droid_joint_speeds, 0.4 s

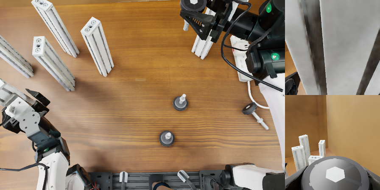R joints 4 83 81 1 -58 0, 392 -77 454, 46 89 0, 89 -46 -1, 57. L joints 27 58 9 36 -21 -5, 255 446 170, 65 73 -22, 75 -67 -1, 93. Camera 28 32 911, 31 1 -95, -2 -100 -2

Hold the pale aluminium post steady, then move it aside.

[0.00, 0.00, 0.00, 0.00, 0.00, 0.00, 0.53, -0.01, 0.02, -0.02, 0.06, -0.01, 0.00, 0.00]
